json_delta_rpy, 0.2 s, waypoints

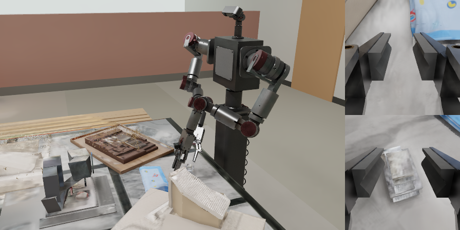R 287 124 79, 48 53 -69, 75 -66 1, 42. L 448 318 155, 34 -4 -94, -11 -99 0, 25. Camera 934 1616 943, -32 -88 -34, -94 34 0

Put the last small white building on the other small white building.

{"right": {"position": {"x": 6.8, "y": -30.2, "z": 38.1}, "rotation": {"roll": 0.2, "pitch": 0.3, "yaw": -0.5}, "grip": 0.52}, "left": {"position": {"x": -0.1, "y": -0.3, "z": 0.0}, "grip": 0.32}}
